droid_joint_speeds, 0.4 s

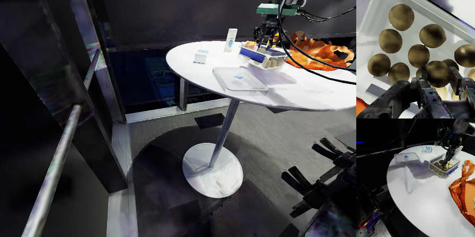R joints -12 44 -9 -75 8 116 50, 699 -238 58, -1 0 -100, 95 31 -1, 35. Camera 300 522 226, 63 -44 -64, -54 -84 4

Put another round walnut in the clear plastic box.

[0.00, 0.00, -0.01, 0.00, 0.00, 0.00, 0.00, 1.00]
